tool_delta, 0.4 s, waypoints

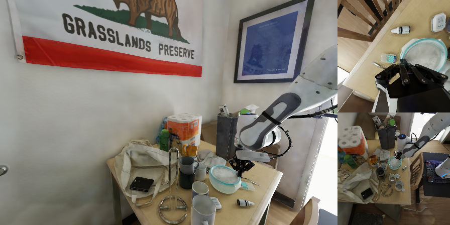R 399 472 613, 0 100 1, -99 0 16, 8. Camera 563, 0 20 98, 100 -2 0

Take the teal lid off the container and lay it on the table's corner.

R500501450500500500492
